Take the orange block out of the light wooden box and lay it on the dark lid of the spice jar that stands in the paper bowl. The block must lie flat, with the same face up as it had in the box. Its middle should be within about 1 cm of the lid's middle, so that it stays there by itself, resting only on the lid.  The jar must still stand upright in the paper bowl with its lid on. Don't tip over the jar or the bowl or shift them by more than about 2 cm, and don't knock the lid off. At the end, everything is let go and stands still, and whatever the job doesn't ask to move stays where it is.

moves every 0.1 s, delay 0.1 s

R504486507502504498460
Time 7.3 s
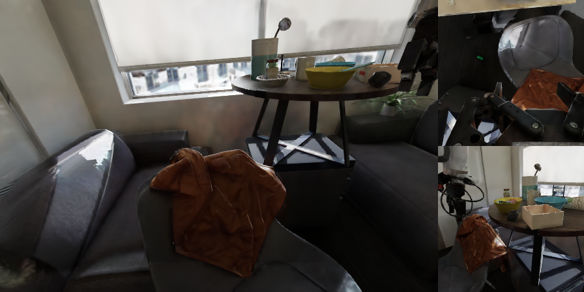C528 R613535359483595475409476468085e643436261

R509471514503509496460
R519454529506515492460
R529442540507519489470
R537441550508522488479
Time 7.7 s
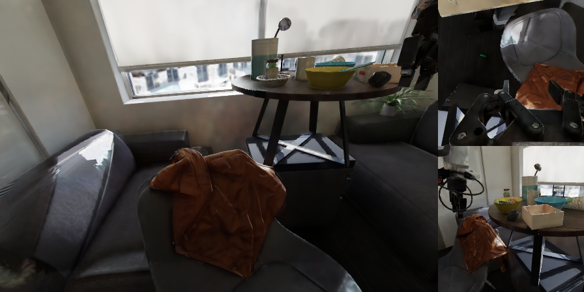C528 R615529364485597480405480475059e643436261

R542446557507523487489
R546458563506524487500
R547468568505524487500
R548478573505524487500
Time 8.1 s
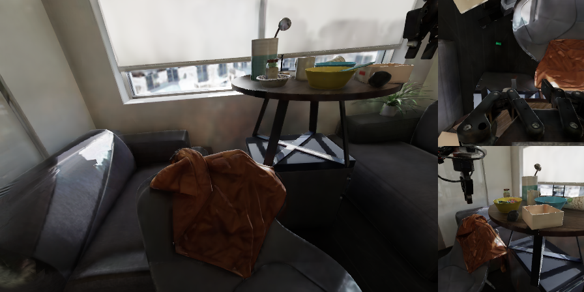C528 R627513379491599493401491495042e640435264

R548484578505524486500
R549490580506524486500
R549493582506524486500
R550498582507524487500
